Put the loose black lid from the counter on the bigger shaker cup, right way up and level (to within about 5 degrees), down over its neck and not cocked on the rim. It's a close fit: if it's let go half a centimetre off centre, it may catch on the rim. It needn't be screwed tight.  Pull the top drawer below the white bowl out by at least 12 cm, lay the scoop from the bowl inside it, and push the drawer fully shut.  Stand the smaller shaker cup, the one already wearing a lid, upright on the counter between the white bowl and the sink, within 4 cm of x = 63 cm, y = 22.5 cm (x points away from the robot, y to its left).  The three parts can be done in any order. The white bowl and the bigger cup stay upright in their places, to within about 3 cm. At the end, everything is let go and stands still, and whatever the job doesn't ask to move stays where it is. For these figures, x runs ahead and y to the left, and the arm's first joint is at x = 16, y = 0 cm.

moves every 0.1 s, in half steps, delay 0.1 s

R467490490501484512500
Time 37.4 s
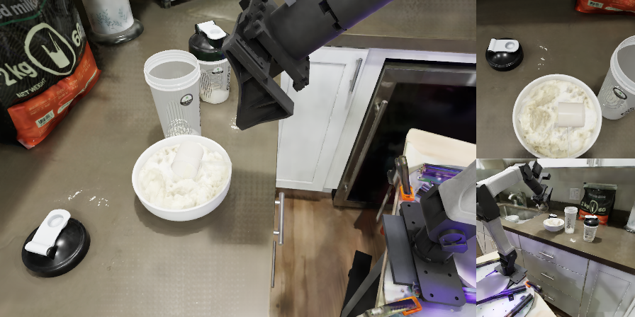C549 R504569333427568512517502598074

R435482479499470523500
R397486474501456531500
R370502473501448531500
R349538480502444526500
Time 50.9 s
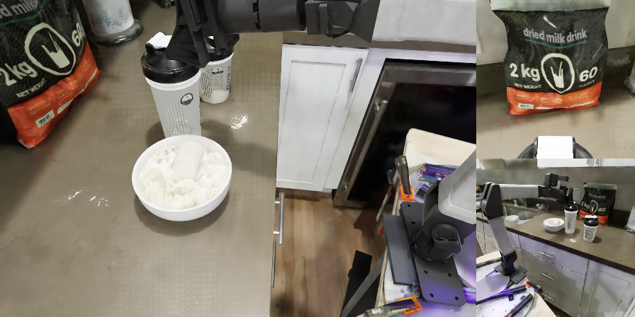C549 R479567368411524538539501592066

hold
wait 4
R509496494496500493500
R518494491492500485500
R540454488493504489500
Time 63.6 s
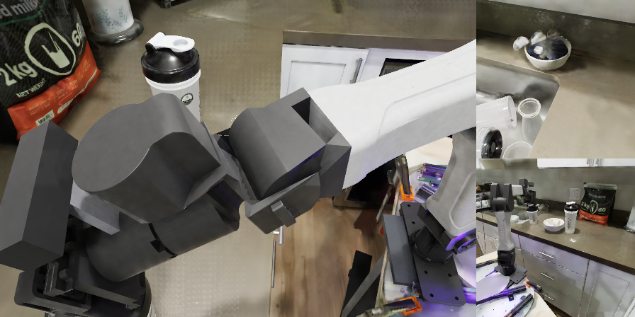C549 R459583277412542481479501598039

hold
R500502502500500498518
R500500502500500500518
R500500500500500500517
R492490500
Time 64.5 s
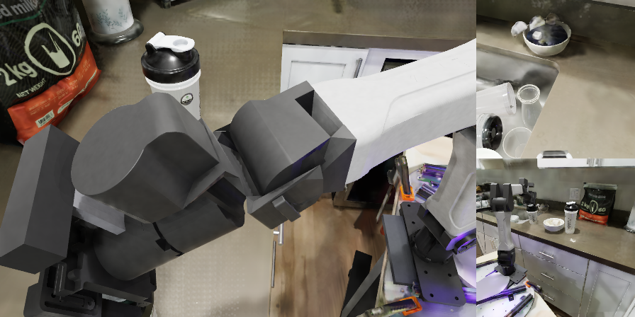C549 R463584278415549482479501598056

R584382522480514511500
R619384532468522512500
R634430559456538505500
R625486580447552495500
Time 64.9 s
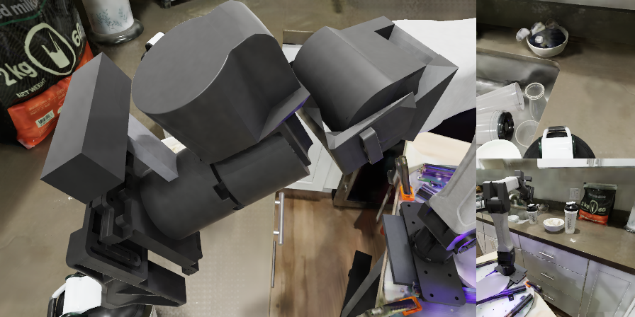C549 R477572281414548482484509598056

R603544590442562481500
R586580596437566472500
R577584596437568470500
R580574591436568475500
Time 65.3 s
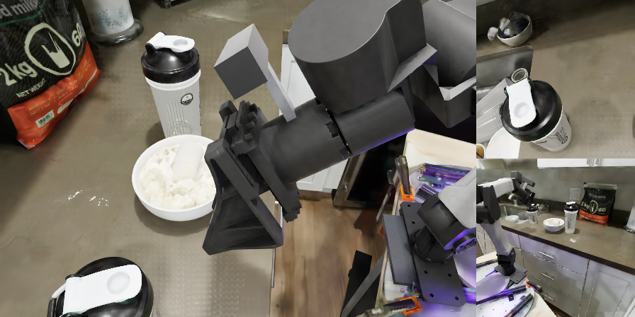C549 R498578294417555493515535593056

R584558582433564480500
R585554578434562481500
R584556574433558480500
R583562568435554479500
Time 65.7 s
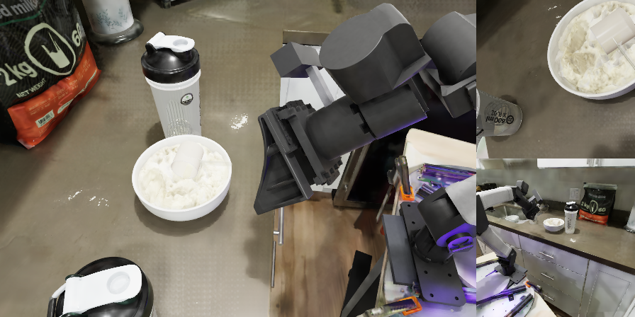C549 R513590311425566505552554567056

R581564569437552481500
R579562569440550482500
R567558572448546488500
R558558574457540494500
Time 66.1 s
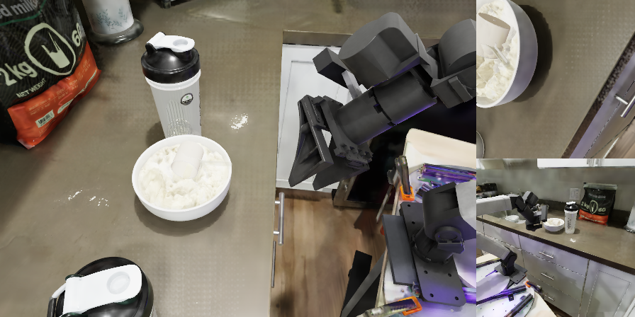C549 R528601326437577508576559526056

R552570576469532499500
R548582579478526501500
R541586558488514503500
R529584542495502505500
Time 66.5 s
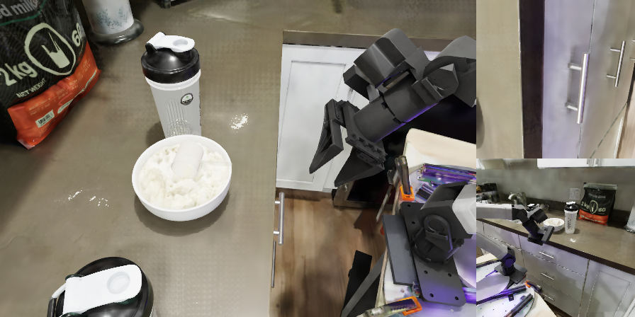C549 R540615339446584507583555490056

R510564533504496507500
R500544533508494508500
R488516536515494511500
R482502535517494512500
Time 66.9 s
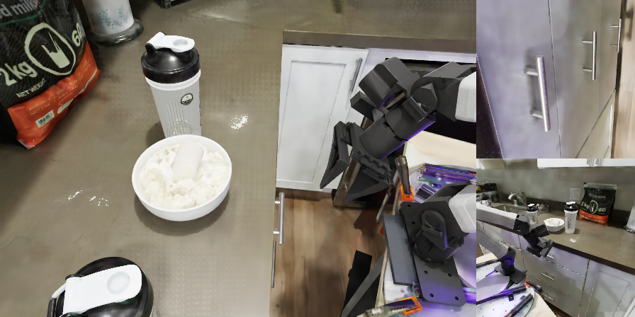C549 R546626339449586501585550481056

R480498534517494512500
R481498532516494513500
R482498529515494511500
R484500529515496511500
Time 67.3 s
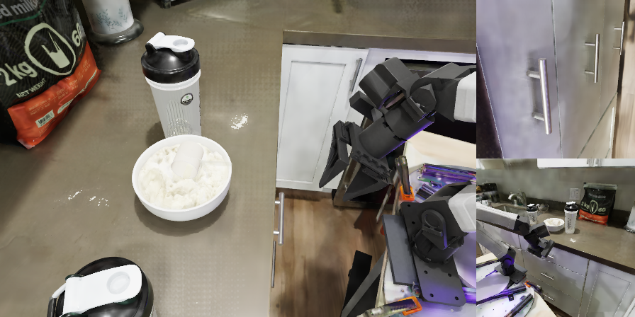C549 R546626340448585502584552483056

R486500526513496509500
R487498522512498507500
R490496517510498506500
R492496510505498503500
